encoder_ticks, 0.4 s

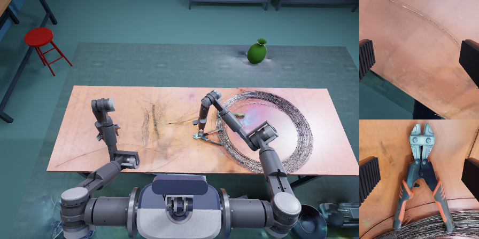R joints -26 86 40 -64 49 108 -43, 532 -133 95, 0 0 -100, 100 -6 0, 73. L joints -129 -104 89 -103 22 146 -31, 447 420 144, -8 1 -100, 64 -76 -6, 74. Camera -85 7 1345, 49 0 -87, 1 -100 1
1755,3030,2498,1323,2602,3274,1562,73,578,860,3058,874,2296,3708,1693,74

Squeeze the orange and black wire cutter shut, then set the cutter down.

1755,3028,2496,1338,2601,3267,1545,75,582,859,3059,870,2297,3708,1693,74
